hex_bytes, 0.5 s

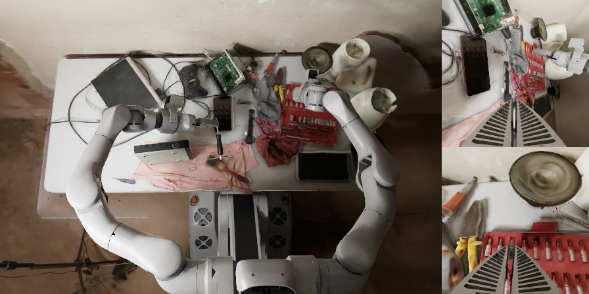R 340 1365 609, 5 89 46, 99 1 -12, 9. L -25 1252 423, 80 59 14, 60 -79 -9, 5. Camera 1406, 0 97 26, 100 0 0

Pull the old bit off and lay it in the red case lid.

7FA7FC872800800800FFF800800800800800800FFF
